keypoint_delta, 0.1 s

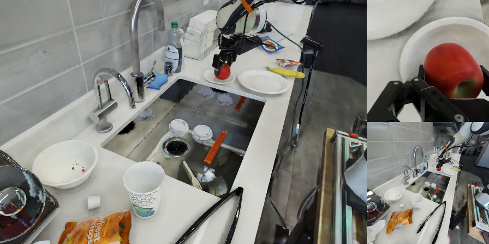R 205 488 1018, -6 100 8, -74 1 -68, 71. Camera 695, 3 61 79, 100 -6 0

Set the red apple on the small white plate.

R494497501468500476526499531
